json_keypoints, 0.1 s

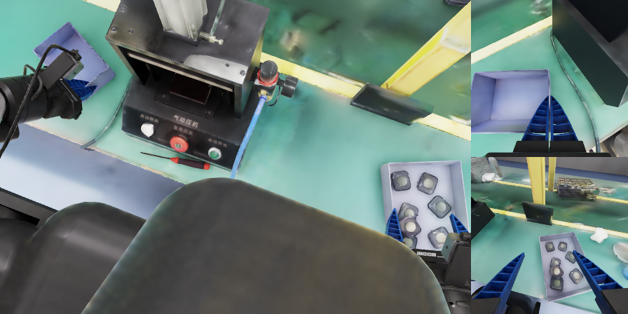R 246 -322 152, 80 20 -57, 25 -97 2, 102. L 282 420 34, 53 -27 -80, -46 -89 -1, 3. Camera 121 7 916, 14 5 -99, 35 -94 0
{"right": {"points": [149.7, -345.6, 220.0, 230.0, -262.9, 150.4, 261.1, -381.1, 153.2]}, "left": {"points": [218.6, 452.4, 130.7, 276.8, 409.8, 34.1, 287.3, 429.7, 34.2]}}

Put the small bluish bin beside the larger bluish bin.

{"left": {"points": [218.5, 451.8, 136.3, 277.3, 410.5, 39.7, 286.6, 428.2, 39.8]}}
